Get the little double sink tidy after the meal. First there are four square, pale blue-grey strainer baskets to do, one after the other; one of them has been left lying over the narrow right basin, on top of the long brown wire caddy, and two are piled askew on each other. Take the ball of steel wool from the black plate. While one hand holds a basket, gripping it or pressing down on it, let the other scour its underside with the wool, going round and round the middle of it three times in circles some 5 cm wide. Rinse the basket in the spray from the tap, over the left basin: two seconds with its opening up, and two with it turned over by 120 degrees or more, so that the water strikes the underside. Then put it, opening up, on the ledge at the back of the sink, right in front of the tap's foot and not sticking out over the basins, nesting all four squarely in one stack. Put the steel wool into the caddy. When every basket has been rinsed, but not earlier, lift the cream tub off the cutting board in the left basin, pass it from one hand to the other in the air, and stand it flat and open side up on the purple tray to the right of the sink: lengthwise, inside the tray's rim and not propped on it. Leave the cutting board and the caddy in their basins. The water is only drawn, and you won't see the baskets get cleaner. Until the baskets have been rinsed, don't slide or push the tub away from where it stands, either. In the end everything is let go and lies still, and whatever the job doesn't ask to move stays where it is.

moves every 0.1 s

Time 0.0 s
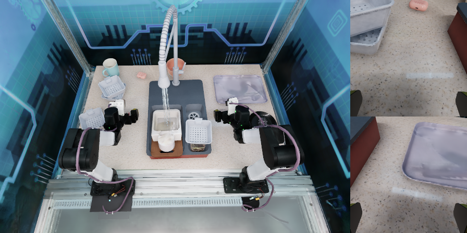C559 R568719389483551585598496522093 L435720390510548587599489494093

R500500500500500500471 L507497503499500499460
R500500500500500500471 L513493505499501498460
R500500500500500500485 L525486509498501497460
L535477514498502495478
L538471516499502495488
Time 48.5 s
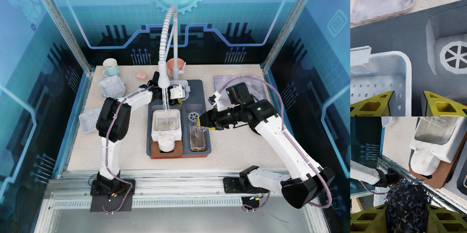C559 R524668337420560503559577522031 L509714401574564522503529404027

L499503499
L499503499
L499502499
hold
L499499499
L499490497501499499500
L499482496502499498500
L497469496503496498500
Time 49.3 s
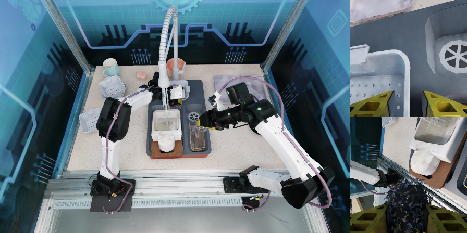C559 R524668337420560503559577522031 L509715401574564521503529404028

L494457495504492498500
L488449500504485499500
L482444505502478499500
L478448510500473499500
L474458510497470500500
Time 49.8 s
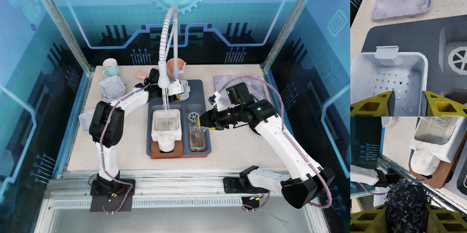C559 R524668337420560503559577522031 L504704402569564535519531407028

L470469512495468500500
L467473514495467500500
L464474517496466500500
L463474519497465500500
L460473522498465499500
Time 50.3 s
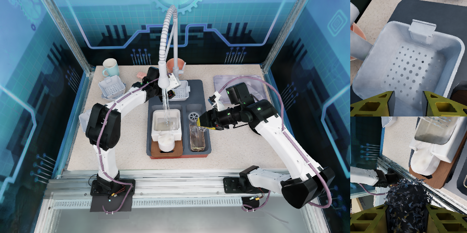C559 R524668337420560503559577522031 L495703407551570549548524416028

L459470525500465499500
L458468528501465498500
L459466530503465498500
L460469530503465499500
L459476528502465499500
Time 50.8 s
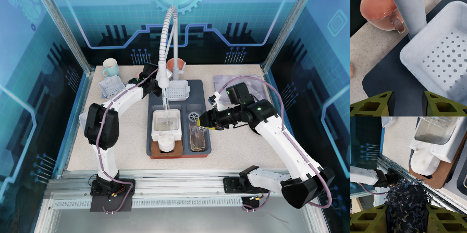C559 R524668337420560503559577522031 L482700415530572562575523438028

L459483525500465500500
L457491522499465500500
L456494518498464501500
L455493515498464501500
L455489513500464501500
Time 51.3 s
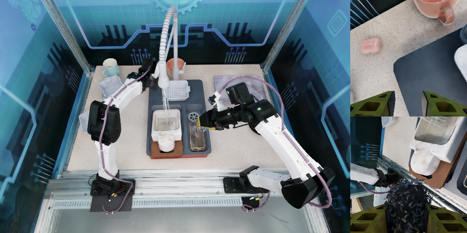C559 R524668337420560503559577522031 L469700422506575566592522467028

L454488510500464501500
L453490507500464501500
L452491505501464501500
L451493502501464502500
L451494500501464502500
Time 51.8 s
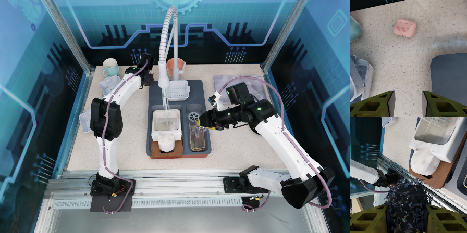C559 R524668337420560503559577522031 L455700425482577561598522502028

L450494499501464503500
L451495498502466503500
L460494496502473504500
L465493495502477504500
L470491495503479504500
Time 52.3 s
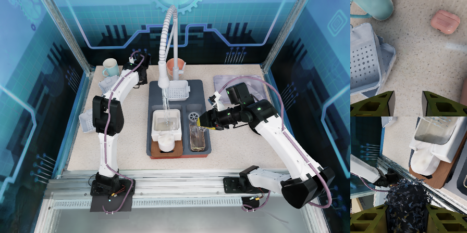C559 R524668337420560503559577522031 L443703425464578551593523530028

L472491497503481504500
L473491497503482505500
L475491497503484505500
L481490497503488505500
L482489496503489505500
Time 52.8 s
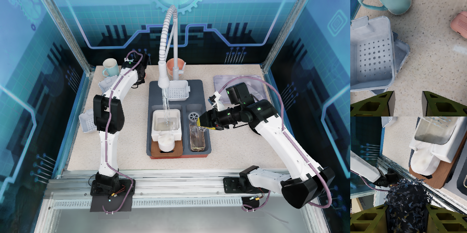C559 R524668337420560503559577522031 L438704424457578545588524541028

L482489497503489505500
L480489498504488505500
L479490498503488505500
L482490498503490505500
L485488498503492504500
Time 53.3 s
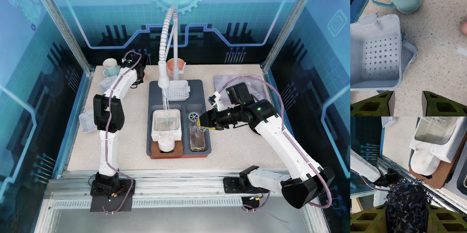C559 R524668337420560503559577522031 L435705424454578542585525547028

L488488498503493504500
L489487499503494504500
L489487499503494505500
L489487499503494505500
L490490499503495504500
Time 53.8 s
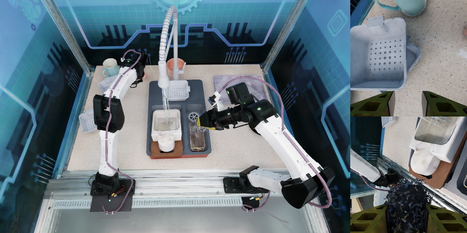C559 R524668337420560503559577522031 L434702424451576542583525550028

L493494498501497503500
L496497498
L499498499
hold
hold
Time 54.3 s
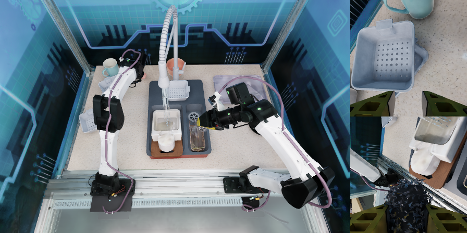C559 R524668337420560503559577522031 L432701424448575541581527553028

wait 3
L497506505
L494513509
L486523516
L481531523
L482531524
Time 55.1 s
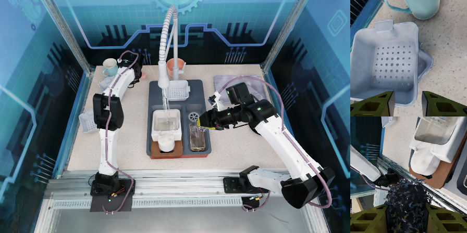C559 R524668337420560503559577522031 L426707427446575539579528555028

L485530522501503499500
L491525520502505498500
L495522518502505498500
L496522515501505498500
L497523512499505498500
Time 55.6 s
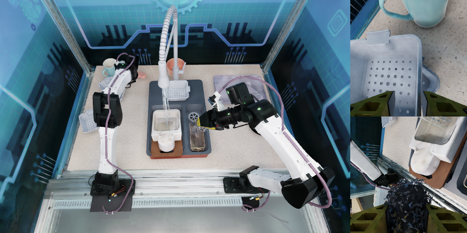C559 R524668337420560503559577522031 L421713432446573541579527555028

L498522509499505498500
L499519508499504498500
L500518508499504498500
L500519507499504498500
L499518508499504497500
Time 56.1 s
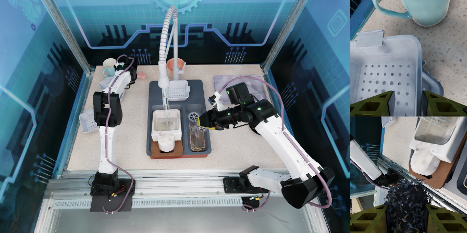C559 R524668337420560503559577522031 L419717434446574540579528555028

L500514508500504497500
L501512507500504497500
L503510506500504498500
L505509505500504498500
L505509505500504498500
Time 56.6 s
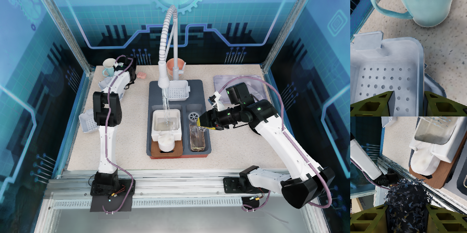C559 R524668337420560503559577522031 L418718435446574541579528555028

L505509504500504498500
L504509503499503498500
L503509501499502498500
L501506500
L500503499
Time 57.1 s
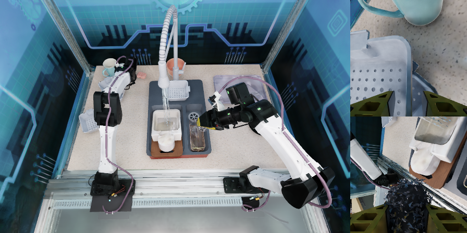C559 R524668337420560503559577522031 L419721436449575542581526552028

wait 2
L499498500
L499498499
L499498499
L499498499
L499497500
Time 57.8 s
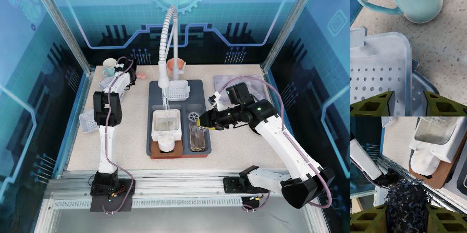C559 R524668337420560503559577522031 L419722435449575542581526552028

L499496500
L500497500
L500497500
L500497500500500500472
L500497500500500500472
L500497500500500500491
L500497500
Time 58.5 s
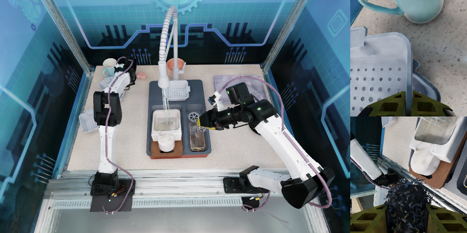C559 R524668337420560503559577522031 L419722435449575542581526552003

L500497500
L500497500
L500497500
L500497500
L501491501502500500498
L503484501504500500498
L513472500510498500498
L523459499516497500498
L533452495521495500498
L542446496526494499498
L542448497527494499498
L538452495528492498498
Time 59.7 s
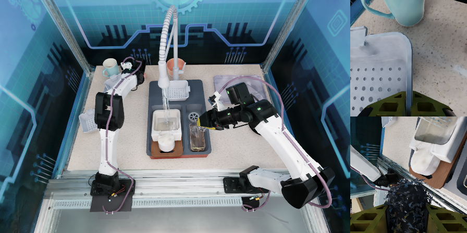C559 R524668337420560503559577522031 L432713432449569552581517557003

L534456491528491497498
L530459490527491497498
L532457488528492495498
L533454487530492494498
L531455486529492494498
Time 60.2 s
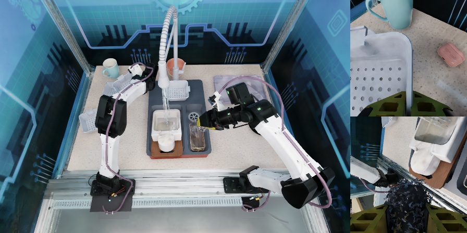C559 R524668337420560503559577522031 L446706427448558563578501563003

L532455484529493492498
L532456481529493491498
L529459480527494491498
L529458478528494490498
L529459476528494488498
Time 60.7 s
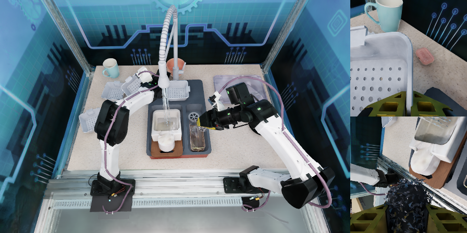C559 R524668337420560503559577522031 L459698420451545574576480562003

L526461476526495488498
L526461475526496486498
L526461472526496485498
L522464474524496486498
L523464472524497484498
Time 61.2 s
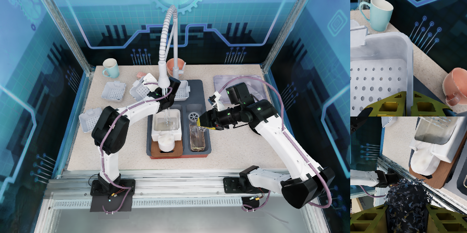C559 R524668337420560503559577522031 L471690411456534583572458555003

L522465470525498482498
L516468473522498483498
L518466471522499481498
L519465469522500478498
L513471474519499481498
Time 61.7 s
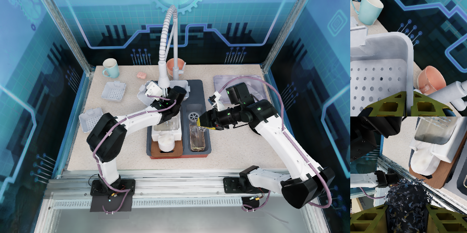C559 R524668337420560503559577522031 L481684401464525590565437543003

L514471472519501479498
L513472471519502477498
L514472465519504474498
L517469464519505471498
L514468465519506469498
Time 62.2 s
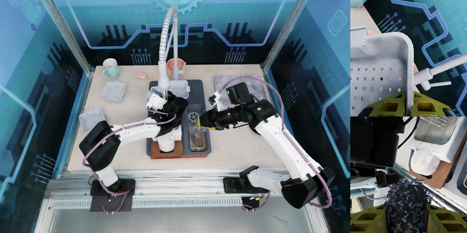C559 R524668337420560503559577522031 L488678390476516596550418527003

L512471466517506468498
L509474466516507468498
L509475466515508468498
L508477466513509467498
L508478465512510467498
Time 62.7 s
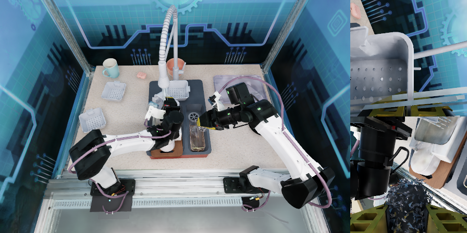C559 R524668337420560503559577522031 L493673378490508599525404510003

L507480465511512466498
L507483464510513466498
L507486464508514466498
L508486463507515466498
L507488462506516466498
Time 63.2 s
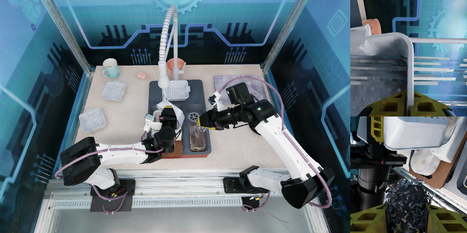C559 R524668337420560503559577522031 L495671364505501600495400501003

L506490463505516466498
L504490473503512473498
L503490477502511475498
L502490478502511477498
L502493477501511479498
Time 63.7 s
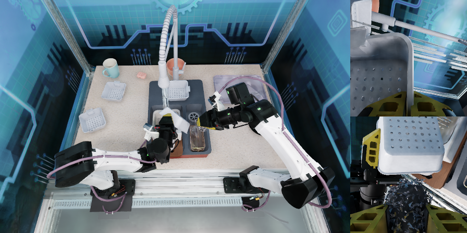C559 R524668337420560503559577522031 L495671355515496599471404501003

L503494479501511481498
L503492485501509484498
L502493487501508485498
L502493486501508486498
L502494484501509486498
